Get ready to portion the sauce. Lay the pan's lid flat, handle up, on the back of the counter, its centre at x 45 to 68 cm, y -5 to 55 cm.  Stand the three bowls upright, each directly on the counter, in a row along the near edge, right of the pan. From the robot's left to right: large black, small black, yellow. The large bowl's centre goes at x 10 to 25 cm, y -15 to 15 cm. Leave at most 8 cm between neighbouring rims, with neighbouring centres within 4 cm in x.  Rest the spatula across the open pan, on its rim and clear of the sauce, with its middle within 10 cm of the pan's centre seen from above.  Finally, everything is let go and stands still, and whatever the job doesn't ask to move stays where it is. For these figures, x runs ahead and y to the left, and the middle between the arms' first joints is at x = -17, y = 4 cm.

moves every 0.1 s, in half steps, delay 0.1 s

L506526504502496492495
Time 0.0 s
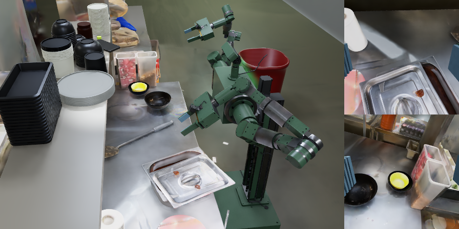C535 R521706762407536490479473594086e600730835 L507709525423563493491500600086e618693476

R502496500 L510548506504490484495
R502496498 L516584508508484474488
L522610512510480466490
L524622514510478462486
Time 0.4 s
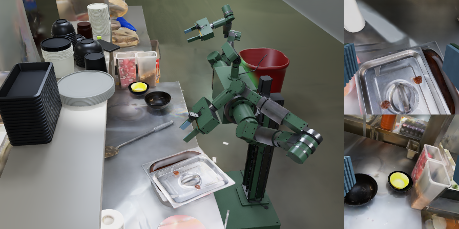C535 R521706762407536490479473594086e600730835 L510723527434574490483498599074e616688479

L524626516510478462488
L524630516512478460485
L524628516512478460488
L524620514510480462487
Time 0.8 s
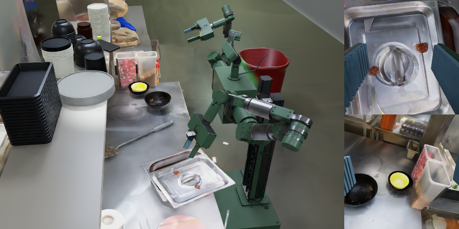C535 R521706762407536490479473594086e600730835 L515751531461591489466496594054e606677485

L522616512510480462489
L510586506504488478500
L502560500e452512487
L498528498e480516484
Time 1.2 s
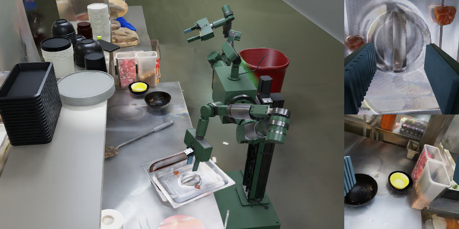C535 R521706762407536490479473594086e600730835 L520773534482598491455500589042e590672488

L496504498
L494496498
L496498498
L496498498
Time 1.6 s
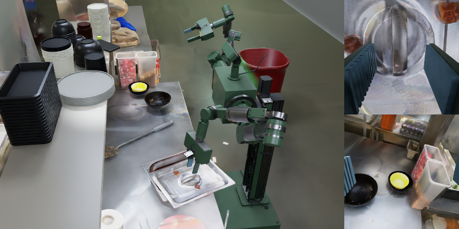C535 R521706762407536490479473594086e600730835 L520776533482598491456500590042e586675485

L496498498
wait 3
L496520498
L494542496500498502500
L496548496
L496546496500498500500
L498542500
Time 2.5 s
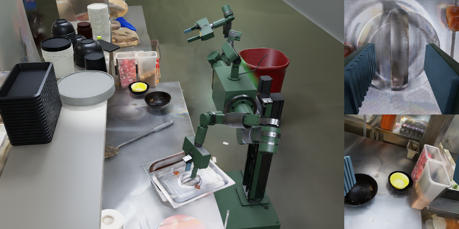C535 R521706762407536490479473594086e600730835 L518783532481598490454500589042e581681481

L500538502
L502524502502500498460
L502508500502500498460
L500502500502500500474
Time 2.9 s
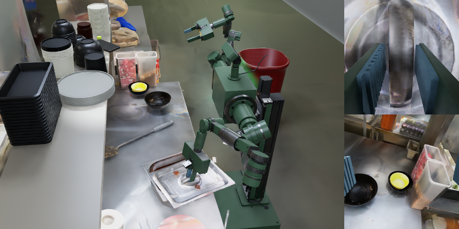C535 R521706762407536490479473594086e600730835 L518789532482598490454500589023e572704468

L500500500500500500480
L500500500500500500480
L500500500500500500480
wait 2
L500472500
L498446500
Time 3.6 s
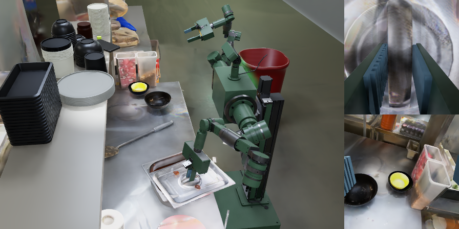C535 R521706762407536490479473594086e600730835 L518788532482598491453500589020e572703469

L472424504
L450412507
L412434511
L384458517
